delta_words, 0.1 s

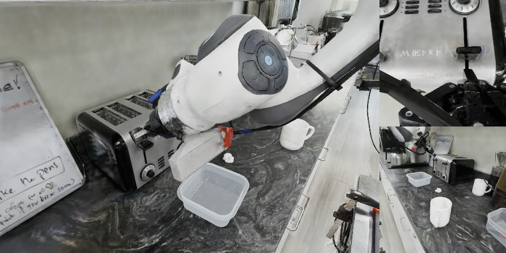R -113 261 405, -55 62 56, -71 0 -70, 0. Camera 447, -1 52 86, 100 3 0

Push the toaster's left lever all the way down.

R left 3 down 24 away 2 cw 1
